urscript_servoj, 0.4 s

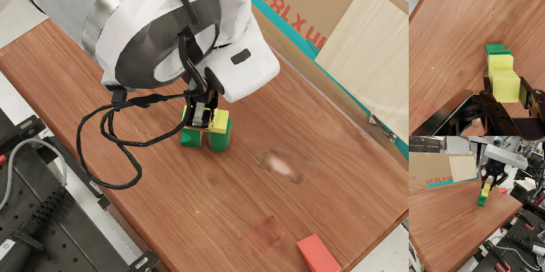R joints -16 19 13 -131 -11 149 54, 533 -18 94, 0 0 -100, 75 67 0, 36. Camera 290 -321 812, 27 34 -90, 78 -62 0
servoj([-0.2812, 0.3241, 0.2303, -2.2806, -0.1839, 2.6083, 0.9423])
rq_move(151)

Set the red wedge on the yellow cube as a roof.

servoj([-0.2979, 0.2406, 0.2363, -2.2757, -0.1339, 2.5263, 0.9695])
rq_move(88)
